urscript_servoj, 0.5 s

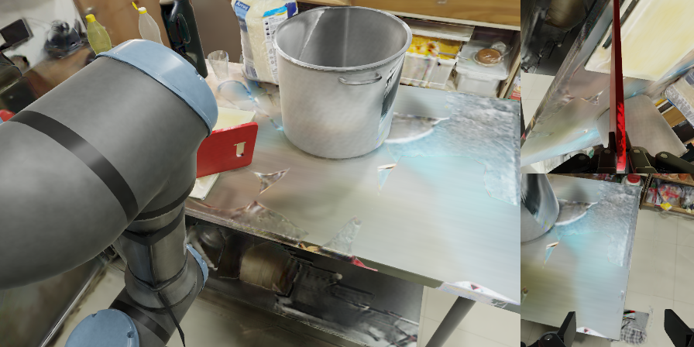R joints -71 -52 -112 -78 82 15, 370 -386 418, 48 1 -88, 3 -100 0, 88. L joints -14 -75 -123 -104 45 -18, 375 488 241, 60 -54 -59, 80 44 40, 10. Camera -118 4 773, 66 22 -72, 22 -97 -9
servoj([-1.2389, -0.9144, -1.9624, -1.3527, 1.4271, 0.2576]) # right
rq_move(0) # right
servoj([-0.2486, -1.3126, -2.1546, -1.8148, 0.7813, -0.3206]) # left
rq_move(227) # left

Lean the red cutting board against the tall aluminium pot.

servoj([-0.2614, -1.2718, -2.1427, -1.8547, 0.7867, -0.5517]) # left
rq_move(255) # left
